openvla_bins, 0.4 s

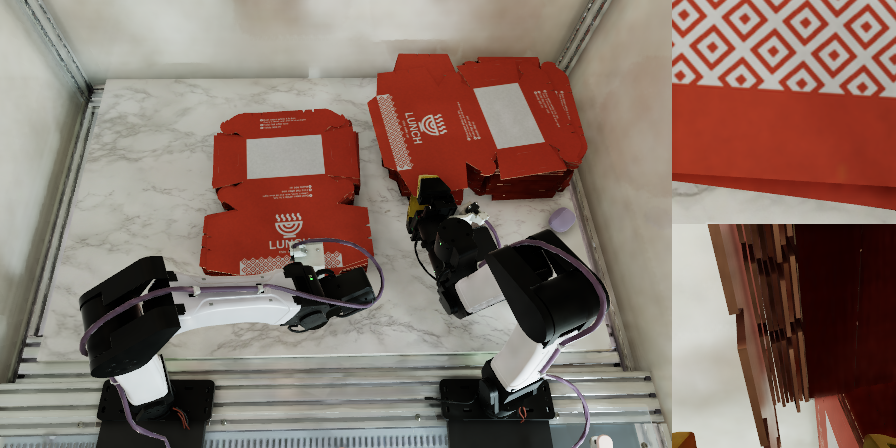R 166 -68 989, -19 -80 56, -12 59 80, 53. L -49 125 957, -7 -5 100, 99 -10 7, 93. Camera 967, 2 -46 -89

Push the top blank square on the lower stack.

135 157 122 110 158 106 155 129 137 102 124 129 155 255
